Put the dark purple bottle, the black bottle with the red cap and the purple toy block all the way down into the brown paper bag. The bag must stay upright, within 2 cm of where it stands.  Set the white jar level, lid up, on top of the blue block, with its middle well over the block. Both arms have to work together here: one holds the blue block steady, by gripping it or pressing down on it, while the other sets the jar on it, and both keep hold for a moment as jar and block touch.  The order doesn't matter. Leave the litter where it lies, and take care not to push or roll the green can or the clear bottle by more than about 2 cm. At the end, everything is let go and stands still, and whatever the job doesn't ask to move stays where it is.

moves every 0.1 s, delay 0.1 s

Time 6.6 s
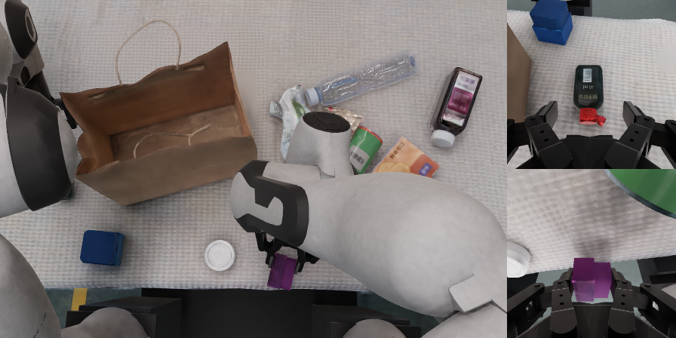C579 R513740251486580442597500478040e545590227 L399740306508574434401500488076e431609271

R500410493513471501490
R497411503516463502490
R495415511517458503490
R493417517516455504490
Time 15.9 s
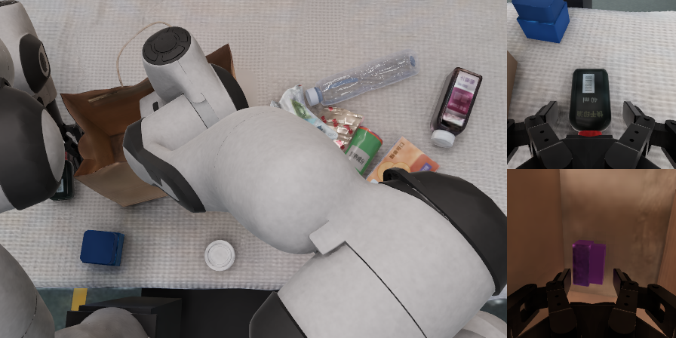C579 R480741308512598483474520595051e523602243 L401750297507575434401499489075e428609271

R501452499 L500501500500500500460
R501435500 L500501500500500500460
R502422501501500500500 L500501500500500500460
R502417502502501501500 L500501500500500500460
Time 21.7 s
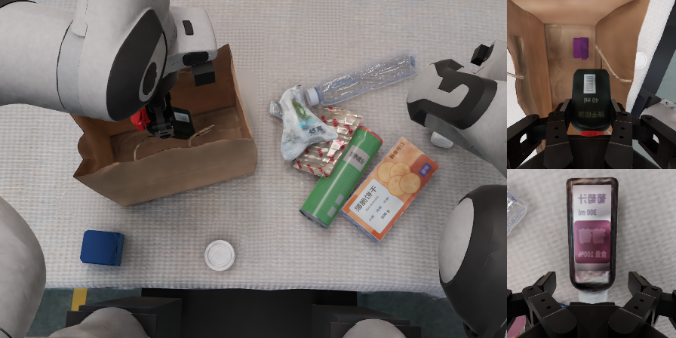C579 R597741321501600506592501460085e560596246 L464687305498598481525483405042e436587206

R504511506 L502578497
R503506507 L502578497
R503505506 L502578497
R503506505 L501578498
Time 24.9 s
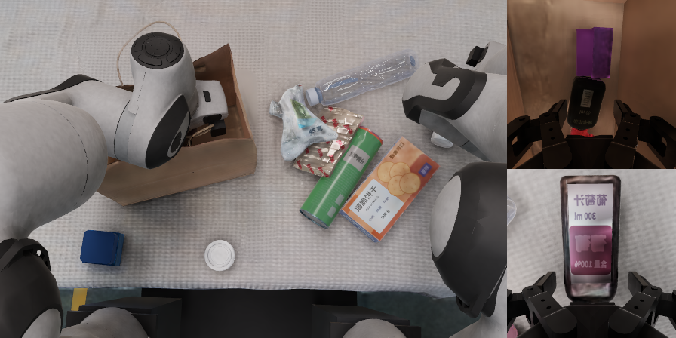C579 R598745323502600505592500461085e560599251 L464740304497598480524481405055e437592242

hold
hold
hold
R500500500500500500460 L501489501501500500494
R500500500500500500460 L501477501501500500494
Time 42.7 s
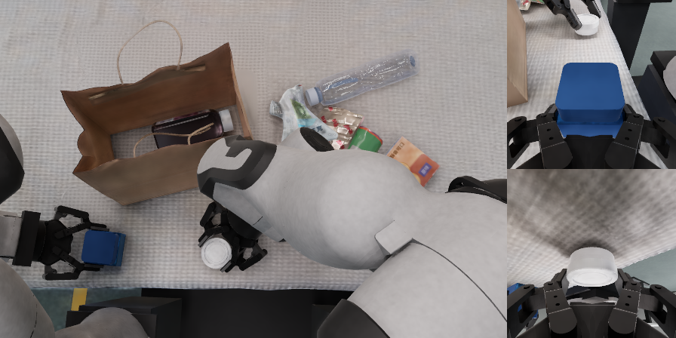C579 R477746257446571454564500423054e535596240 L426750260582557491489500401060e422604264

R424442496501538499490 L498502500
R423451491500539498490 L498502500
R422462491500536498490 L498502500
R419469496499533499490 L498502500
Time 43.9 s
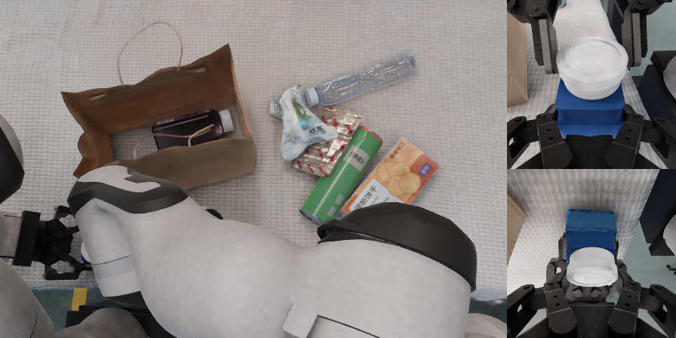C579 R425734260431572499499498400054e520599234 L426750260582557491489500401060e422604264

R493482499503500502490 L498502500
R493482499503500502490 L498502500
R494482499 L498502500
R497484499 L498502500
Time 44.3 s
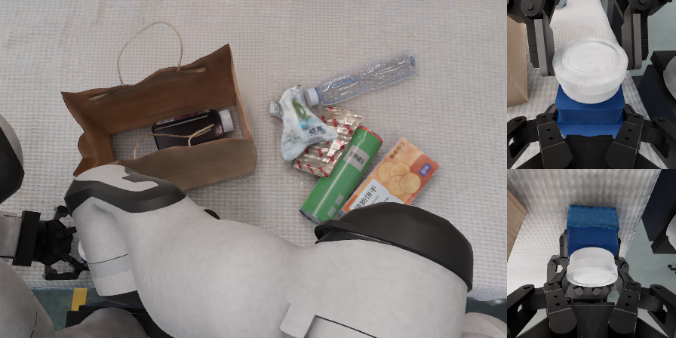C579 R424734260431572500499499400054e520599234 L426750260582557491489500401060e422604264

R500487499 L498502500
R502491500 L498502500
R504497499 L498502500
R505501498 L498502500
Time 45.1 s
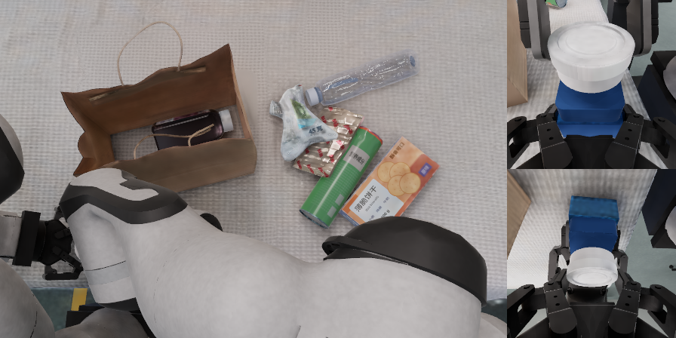C579 R424730260430572502499501400054e521597231 L426750260582557491489500401060e422604264

R498499500 L498502500
R498499500 L498502500
R498499500 L498502500
L498502500
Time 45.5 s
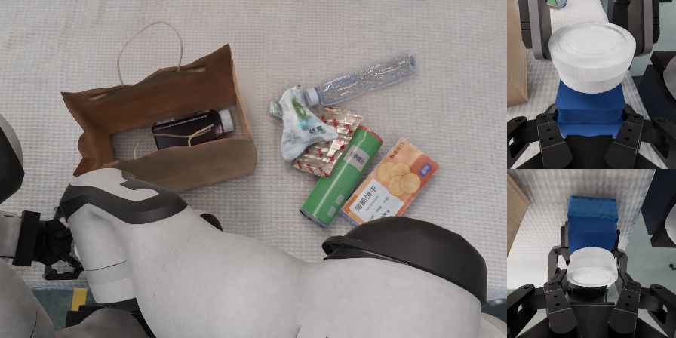C579 R424730260430571501498500400054e521597231 L426750260582557491489500401060e422604264

L498502500
L498502500
L498502500
R501506501 L498502500
R503511502 L498502500
R503515501 L498502500
R503517500 L498502500
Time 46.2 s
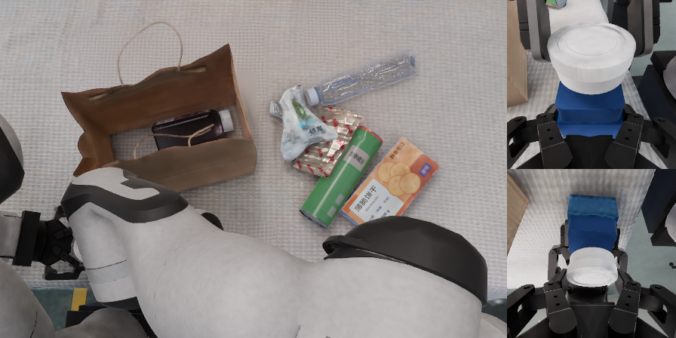C579 R424730260429571501498500400054e521597232 L426750260582557491489500401060e422604264

R501519499 L498502500
R499520498 L498502500
R498518498 L498502500
R498516499 L498502500
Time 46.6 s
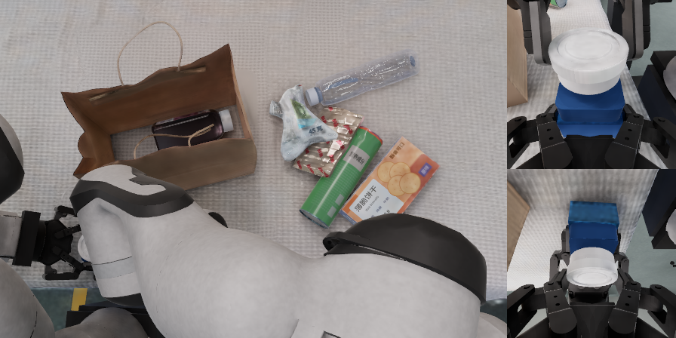C579 R425732261429570501497499400054e521598232 L426750260582557491489500401060e422604264

R497513499 L498502500
R497512500 L498502500
R497511500 L498502500
R497511500 L498502500
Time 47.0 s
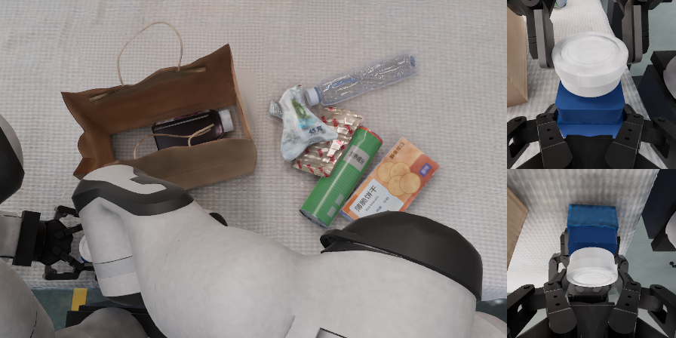C579 R425733260429571501497499400054e520598233 L426750260582557491489500401060e422604264

R497510500 L498502500
R496508501 L498502500
R496505501 L498502500
R498504501 L498502500
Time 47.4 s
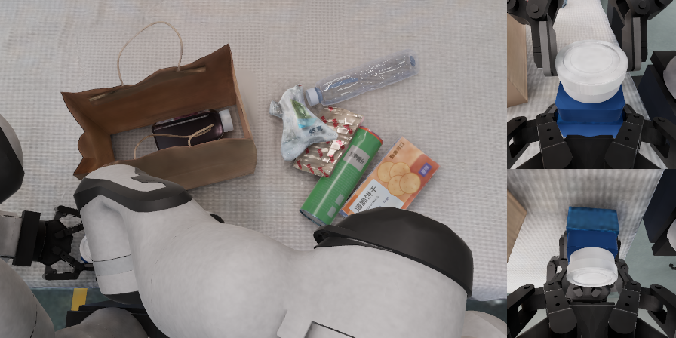C579 R425735260429571501498500400054e519599234 L426750260582557491489500401060e422604264

R500504500 L498502500
R501504499 L498502500
R502504499 L498502500
R502504499 L498502500
R502504499 L498502500
R502504499 L498502500
R502504499 L498502500
R502504499 L498502500
R502504499 L498502500
R502504499499500499518 L498502500
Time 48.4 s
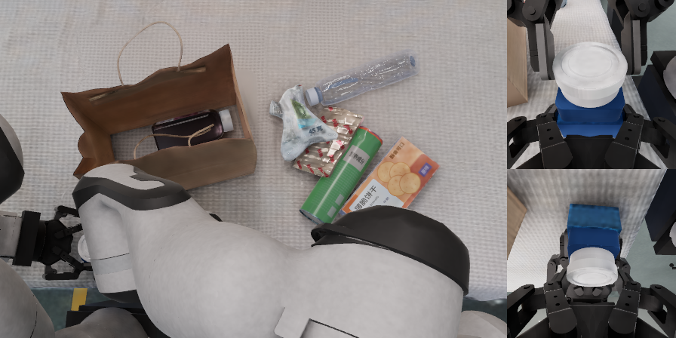C579 R424735260429570501499501400054e519599234 L426750260582557491489500401060e422604264

R502504499499500499518 L498502500
R502504499499500499518 L498502500
R502503500499500499512 L498502500
R500498501 L498502500
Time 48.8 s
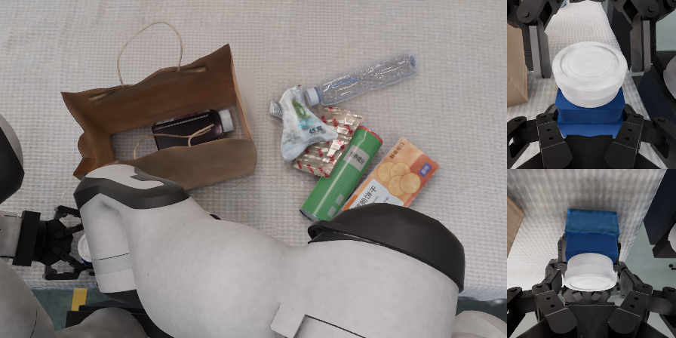C579 R425737260430571501499499400072e518600235 L426750260582557491489500401060e422604264

R499493503 L498502500
R499491503 L498502500
R501492502 L498502500
R502493501 L498502500
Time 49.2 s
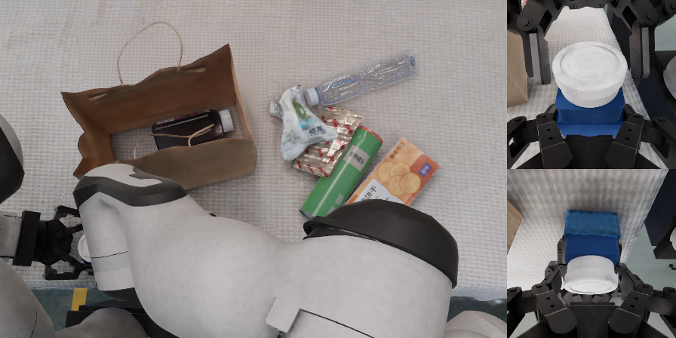C579 R424737260430571501498499400072e517601235 L426750260582557491489500401060e422604264

R503494500 L498502500
R503494499 L498502500
R503495499 L498502500500500501525
R503496498 L498502500500500501525
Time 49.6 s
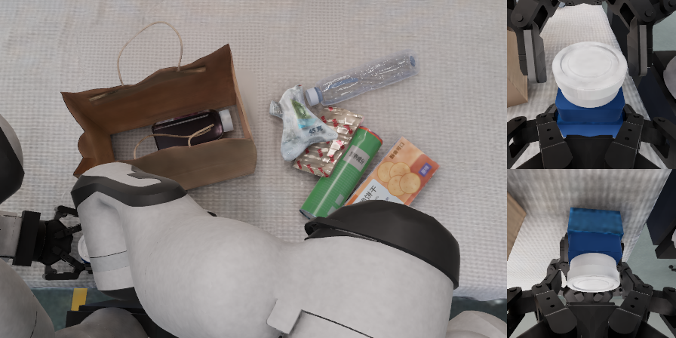C579 R424736261430571501499500400072e518600235 L426750260582557491489500401060e422604264

R503498497 L498502500500500501525
R503499496 L498502499500500501518
R502500497 L498500499500499500506
R501500498 L498499499
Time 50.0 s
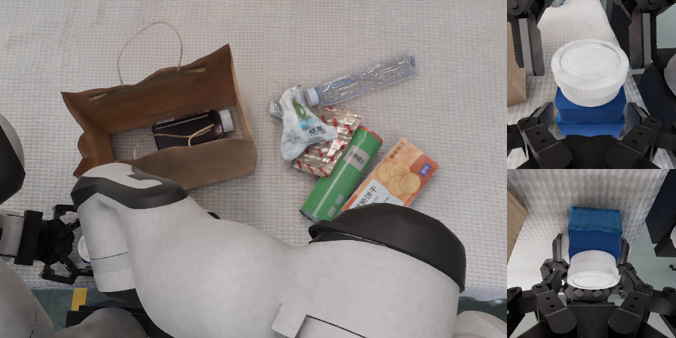C579 R424735261430571501499500400072e518600234 L426751260581558490488500401085e422604265

L498499499
hold
hold
hold
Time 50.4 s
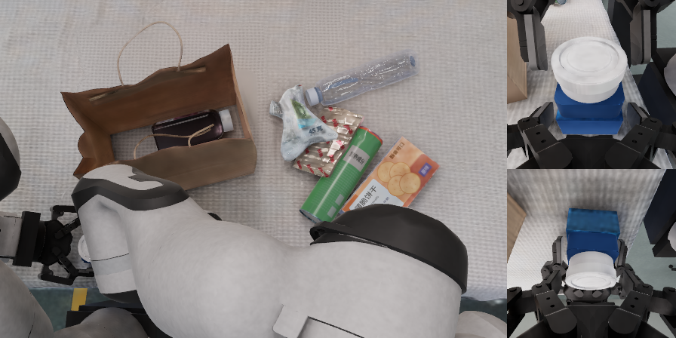C579 R425736260430571501498500400072e519600234 L425751260581558491490500401085e421604264

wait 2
R507492500
R515485500
R530471498 L493493500
R542459496 L486488501
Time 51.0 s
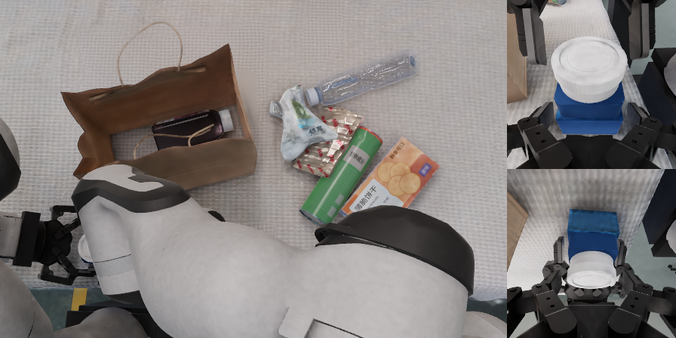C579 R426735260430572500499499400072e519599234 L425751260581558491490500401085e421604264

R551453487 L471477502
R557450479 L459468504
R549459477 L453461506
R539469479 L452459507
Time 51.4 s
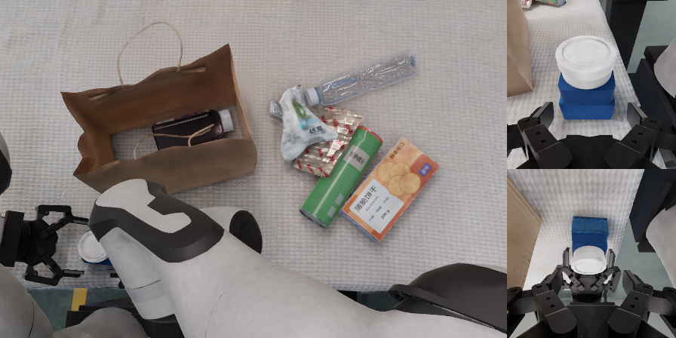C579 R439723258431572500498499400072e533591221 L417747260581558491489500401085e419603262

R523480486 L462465505
R511490491 L472473503
R502496494 L485482500
R497500495 L494489498
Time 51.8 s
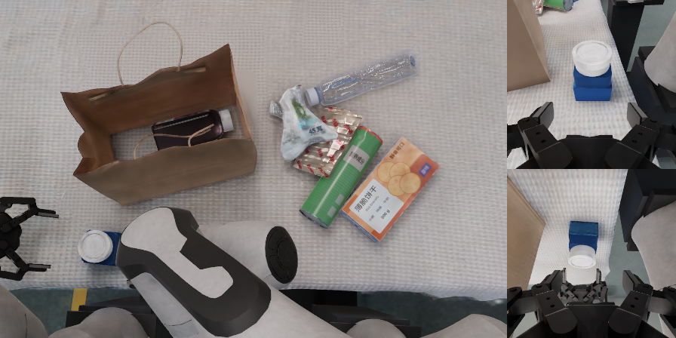C579 R448717255430572502498501400072e543587208 L406739263581559493491501400085e416599256

R496500496 L498492497497502499500
R495500496 L499493496497502499500
R496500497 L498493496498502499500e496496491
R497500498 L498493497e496496491
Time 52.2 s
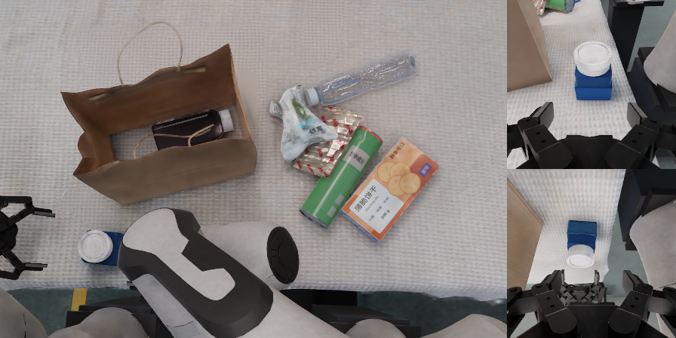C579 R447717254430571501498500400072e543587208 L405738263581558493490501400085e416599256

R498501500 L498494499
L499495501
R499501502 L500497501
R499501502
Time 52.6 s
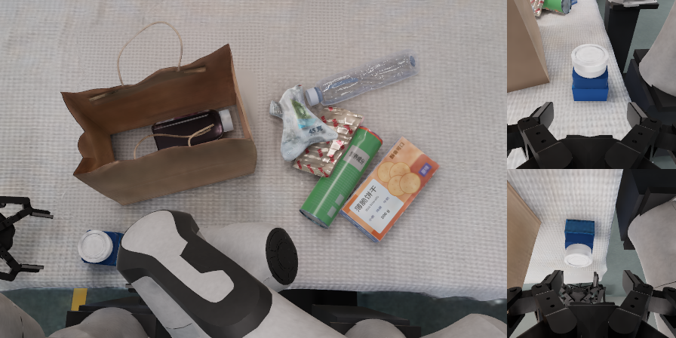C579 R447717253430571501499500400072e543587207 L405736262581558491489500401085e415598254

hold
L501501499
L501502498
L501501498
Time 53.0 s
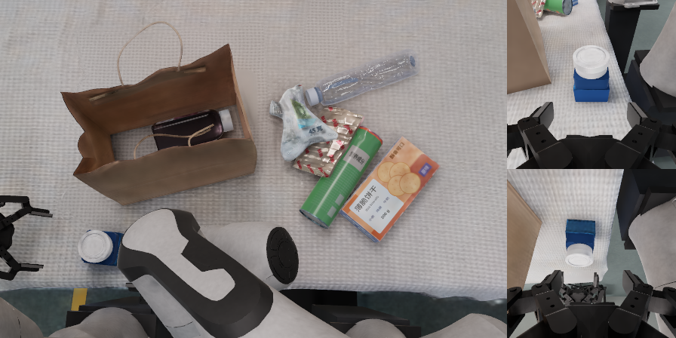C579 R447716254430571501498499400072e543587208 L405736263581558491489500401085e415598253

L501501498
L501501498
L501501499
L501501499
L501501499
L501501499
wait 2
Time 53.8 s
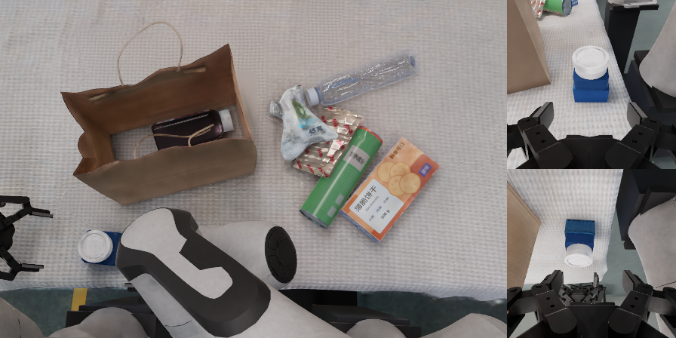C579 R447717254430571500498499400072e543587208 L405736262581557491489500401085e415598253

hold
hold
hold
hold
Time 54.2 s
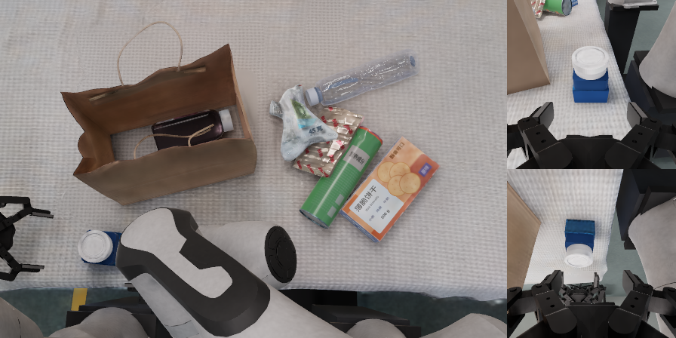C579 R447717254430571500498499400072e543587208 L405736262581557491489500401085e415598253

hold
hold
hold
hold
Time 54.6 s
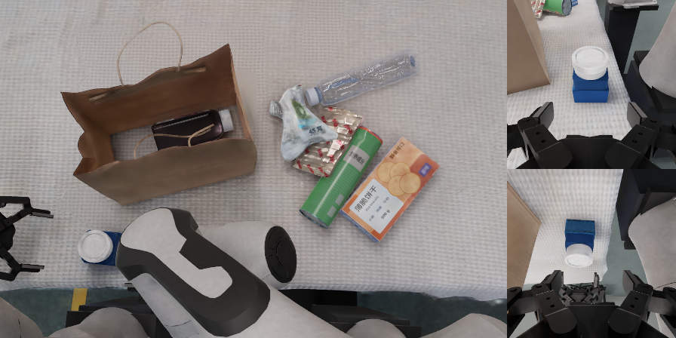C579 R447717254430571500498499400072e543587208 L405736262581557491489500401085e415598253

hold
hold
hold
hold
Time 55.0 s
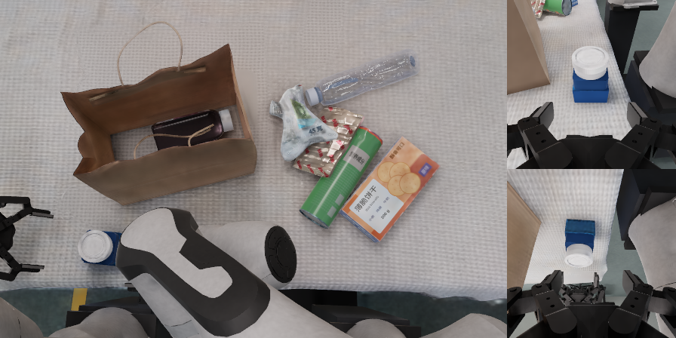C579 R447717254430571500499499400072e543587208 L405736262581557491489500401085e415598253

done
